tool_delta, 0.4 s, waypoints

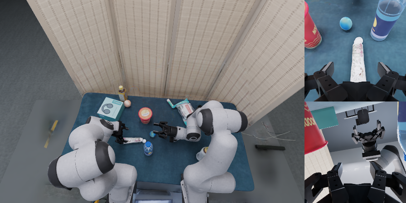R 30 1089 437, -97 -18 13, -9 -21 -97, 55. L -177 1141 400, 61 79 2, 1 2 -100, 85. Camera 1253, 1 85 52, 100 -1 0

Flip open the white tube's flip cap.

R500500500500500500501 L501505498499500499501
